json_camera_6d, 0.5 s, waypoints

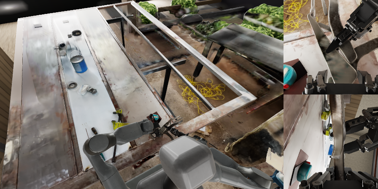R 200 275 1158, -82 -38 42, -21 -48 -85, 17. L 163 308 1149, 49 29 82, 29 83 -47, 59. Camera 1178, 0 -64 -77
{"right": {"position": [0.200, 0.275, 1.158], "rotation": [-0.529, 0.787, -0.317, -0.209, -0.482, -0.851], "gripper": 0.017}, "left": {"position": [0.163, 0.308, 1.149], "rotation": [0.823, -0.466, -0.325, 0.287, 0.834, -0.471], "gripper": 0.059}}

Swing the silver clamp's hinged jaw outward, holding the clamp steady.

{"right": {"position": [0.200, 0.274, 1.158], "rotation": [-0.527, 0.789, -0.316, -0.208, -0.480, -0.852], "gripper": 0.000}, "left": {"position": [0.164, 0.309, 1.148], "rotation": [0.822, -0.469, -0.323, 0.290, 0.833, -0.472], "gripper": 0.013}}
